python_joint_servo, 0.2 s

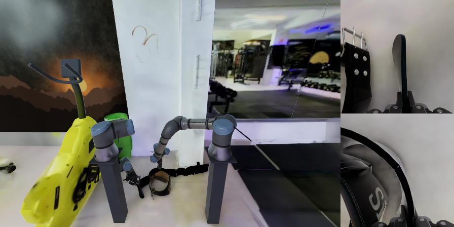R joints -33 -192 -53 -33 91 -24, 461 80 86, -9 -12 -99, 98 -17 -7, 9. L joints -60 -199 -108 12 75 -159, 237 289 85, -21 -43 -88, -26 89 -37, 10. Camera -740 -78 1212, 94 2 -34, 2 -100 -2
right.servo_j([-0.581, -3.356, -0.916, -0.584, 1.580, -0.423])
right.gripper.move(0.009)
left.servo_j([-1.040, -3.467, -1.882, 0.209, 1.302, -2.777])
left.gripper.move(0.010)

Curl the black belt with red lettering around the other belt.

right.gripper.move(0.000)
left.servo_j([-1.070, -3.432, -1.862, 0.129, 1.362, -2.642])
left.gripper.move(0.000)
